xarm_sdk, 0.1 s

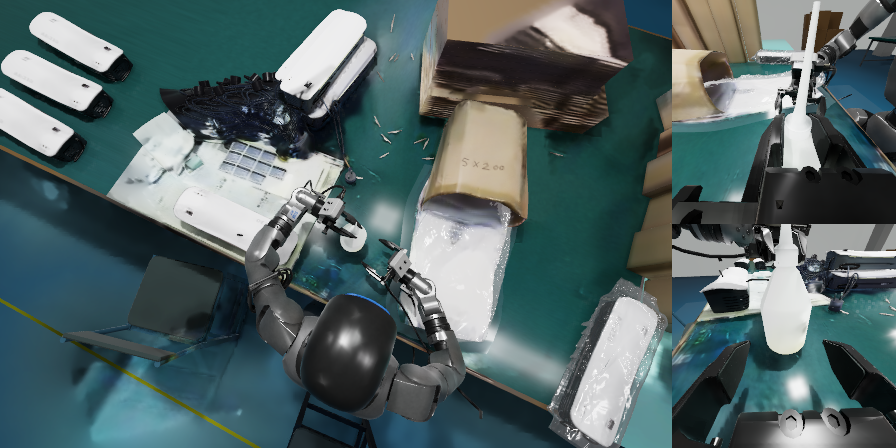R 265 19 65, 24 95 -20, 97 -25 -1, 79. L 283 86 134, -8 -98 -19, -100 8 1, 26. Camera 72 48 917, 25 12 -96, 42 -91 0
right.set_servo_cartesian([265.0, 19.5, 65.0, -177.2, -78.4, 72.9])
right.set_gripper_position(820)
left.set_servo_cartesian([282.9, 86.3, 134.0, 177.9, -79.2, -92.4])
left.set_gripper_position(272)

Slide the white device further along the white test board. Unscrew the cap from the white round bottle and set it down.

right.set_servo_cartesian([271.1, 39.4, 52.5, -177.6, -77.2, 72.5])
right.set_gripper_position(835)
left.set_servo_cartesian([283.0, 86.5, 133.9, 177.9, -79.2, -92.4])
left.set_gripper_position(0)
